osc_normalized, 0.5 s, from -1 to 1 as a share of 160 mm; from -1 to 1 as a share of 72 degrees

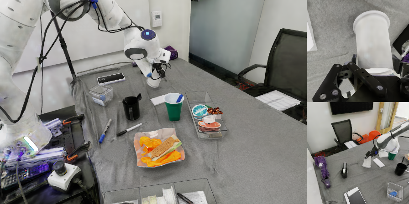R 710 208 110, 34 43 -84, -6 90 44, 69. Camera 242 -737 606, 33 76 -56, 90 -44 -6

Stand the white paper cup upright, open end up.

[-0.061, 0.097, -0.130, 0.214, 0.312, -0.266, -0.64]
